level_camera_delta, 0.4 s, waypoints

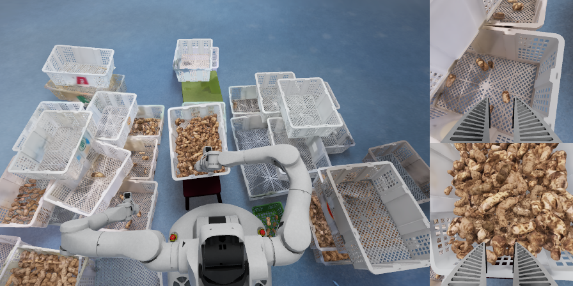R -93 1224 611, -26 91 32, 96 26 6, 49. L -532 1423 434, -24 91 34, 96 17 21, 41. Camera 1659, 0 84 54, 100 0 0

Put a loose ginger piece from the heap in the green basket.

R492529507500499500502 L500500500500500500502
